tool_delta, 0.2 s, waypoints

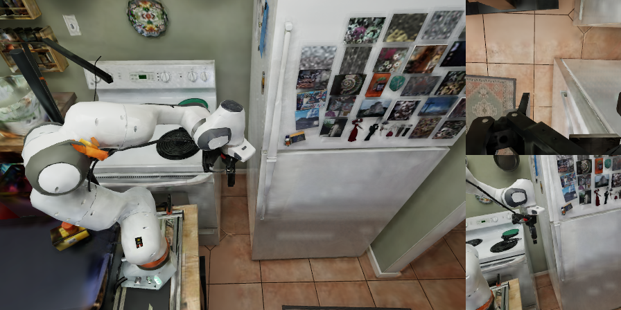R -11 786 642, -2 100 0, -5 0 100, 88. Camera 925, 0 72 70, 100 0 0

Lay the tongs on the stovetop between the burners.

R525588498499512504500
